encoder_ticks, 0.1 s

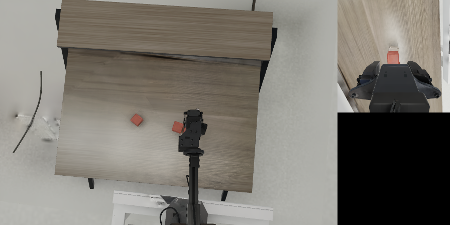R joints 6 -2 11 -3 80 107, 291 22 167, 0 -2 -100, -98 20 0, 50. Camera 177 73 1303, 13 2 -99, 12 -99 0
2116,2030,2175,2011,2963,3260,50

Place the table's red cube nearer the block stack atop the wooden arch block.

done
